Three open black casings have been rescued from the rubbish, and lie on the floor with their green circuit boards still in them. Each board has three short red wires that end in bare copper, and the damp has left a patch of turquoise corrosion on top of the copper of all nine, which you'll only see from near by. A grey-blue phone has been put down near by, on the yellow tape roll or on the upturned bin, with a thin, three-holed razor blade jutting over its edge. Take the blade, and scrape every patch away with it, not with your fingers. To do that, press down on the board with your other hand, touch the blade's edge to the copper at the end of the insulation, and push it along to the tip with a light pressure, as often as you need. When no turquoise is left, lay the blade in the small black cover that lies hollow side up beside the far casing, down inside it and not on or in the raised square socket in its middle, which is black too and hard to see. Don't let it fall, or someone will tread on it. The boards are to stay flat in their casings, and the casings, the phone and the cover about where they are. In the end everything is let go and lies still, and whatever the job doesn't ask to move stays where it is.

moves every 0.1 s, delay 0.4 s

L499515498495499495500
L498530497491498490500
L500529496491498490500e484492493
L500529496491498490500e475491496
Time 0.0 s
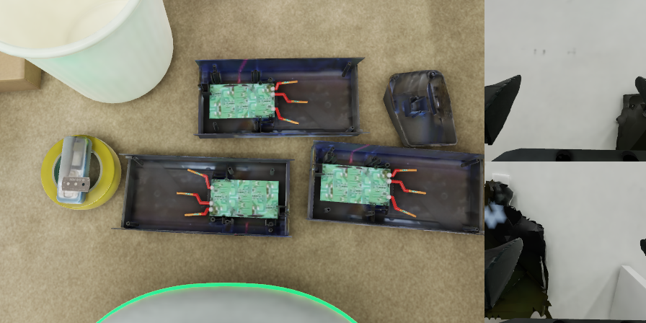C580 R565533294511484598599493488096e564554129 L440520286491467594600494507095e434550125

L504532496490500490500
L503528496492500491500
L500528495491498491500e485494498
L499534495489498489500e481494501
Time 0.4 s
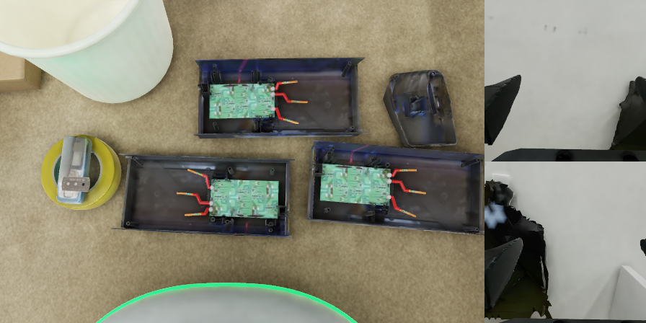C580 R565533294511484598599493488096e564554129 L438530285485479597598482511095e432548123

L504527497492500491500
L501527496492499491500
L499534495489498489500e491498501
L499528496491498491500e486497503
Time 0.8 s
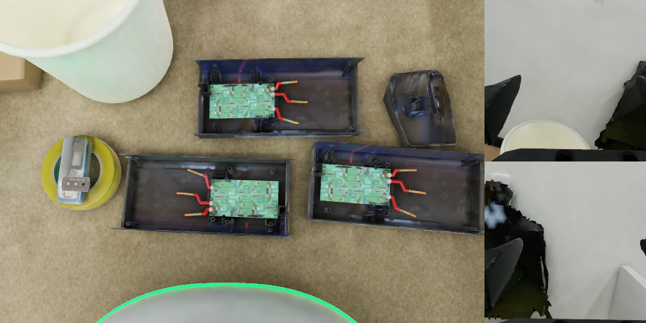C580 R565533294511484598599493488096e564554129 L438543283481495598594470517095e428546122

L502525497492499491500
L501531496490498489500
L499525497492498492500e493500504
L498525497492498491500e490500505
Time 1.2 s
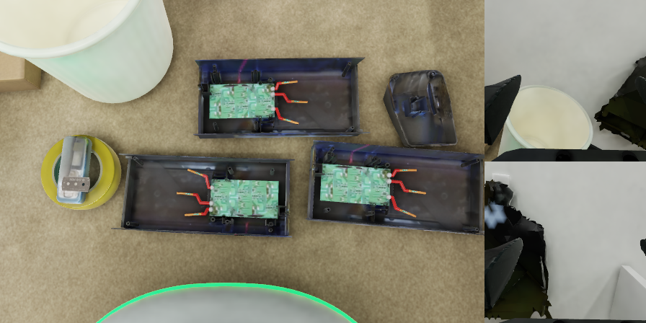C580 R565533294511484598599493488096e564554129 L438555281479511597589460524095e425545122

L500531497491499489500
L499525498492499492500
L496526498492498492500
L497531497490497489500e495504508
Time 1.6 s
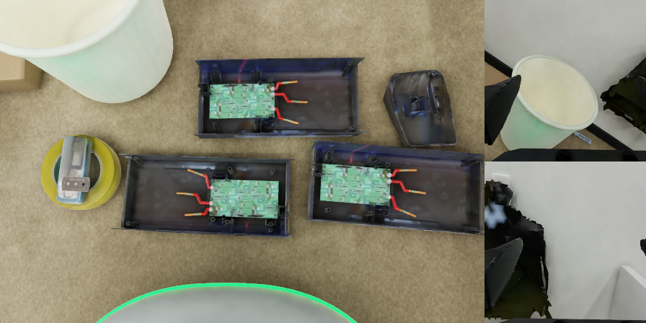C580 R565533294511484598599493488096e564554129 L438568279480529594580450532095e424546123

L496526497492497492500e491502508
L497524499492497493500
L498532497489496490500
L497524499492497493500
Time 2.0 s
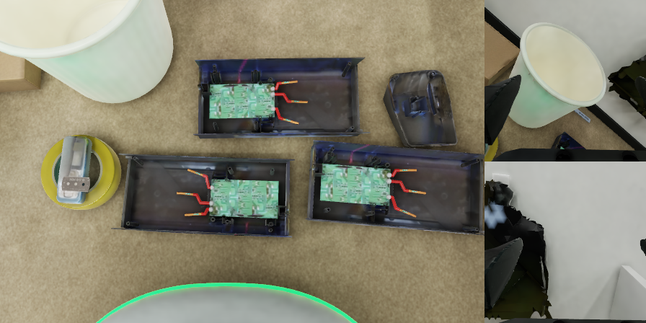C580 R565533294511484598599493488096e564554129 L438579278482543589572444541095e423547125

L496524499492495494500e499508513
L497532497489492492500e501511517
L499525499492494494500
L500524499492494494500
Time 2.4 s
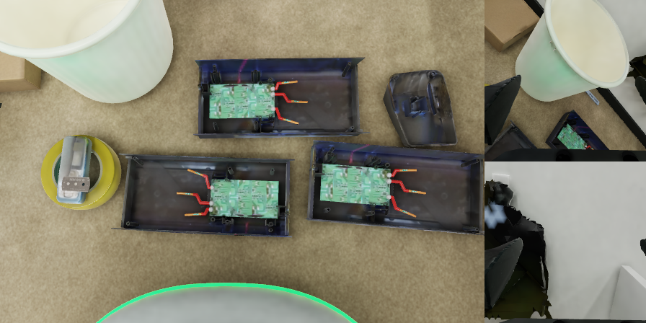C580 R565533294511484598599493488096e564554129 L437591276484557581563443553095e423549129

L499532496489493493500e502511520
L498525499491494494500e494508519
L498525500491494495500
L499531498489493493500
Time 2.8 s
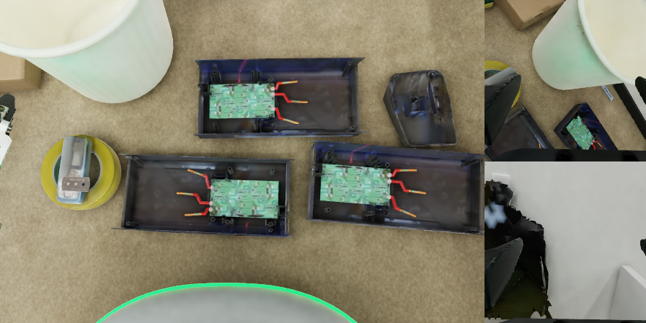C580 R565533294511484598599493488096e564554129 L437601275483568572553445564095e424553134

L500525499491494494500e497507519
L497524499491494494500e493506521
L498531498489493493500
L497525499492494495500
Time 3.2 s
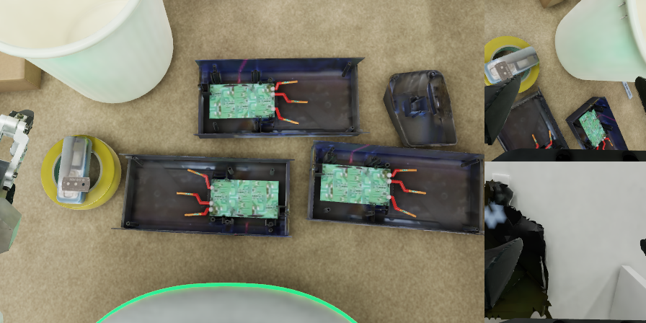C580 R565533294511484598599493488096e564554129 L437613273484580558541452577095e425556141

L497525500492494494500e496505520
L498532497488492492500e493505526
L495525499491494496500
L497523500492495495500
